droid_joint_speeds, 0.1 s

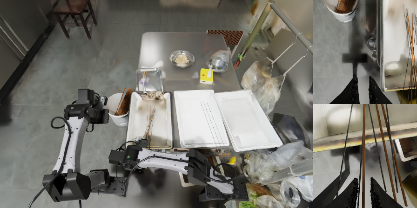R joints 81 135 122 -77 22 89, 128 134 84, 36 -5 -93, -14 -99 0, 19. L joints 7 72 73 -67 11 4, 281 315 215, 40 -14 -90, -2 -99 15, 18. Camera -105 41 951, 55 3 -84, 5 -100 0

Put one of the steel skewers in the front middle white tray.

[0.00, 0.03, 0.00, 0.03, -0.06, -0.02, 0.83, 0.00, 0.00, 0.00, 0.00, 0.00, 0.00, 0.81]
